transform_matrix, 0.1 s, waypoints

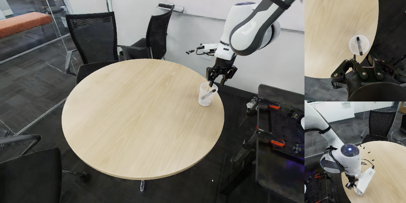R 411 -94 160, -1 3 -100, -83 -56 -1, 54. Camera 433 590 636, 31 -64 -70, -90 -44 1
matrix: 0.560 -0.828 -0.014 0.411 -0.828 -0.560 0.031 -0.094 -0.034 -0.005 -0.999 0.160; gripper: 0.054

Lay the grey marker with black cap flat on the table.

matrix: 0.588 -0.809 -0.019 0.412 -0.809 -0.588 0.028 -0.095 -0.033 -0.001 -0.999 0.135; gripper: 0.035
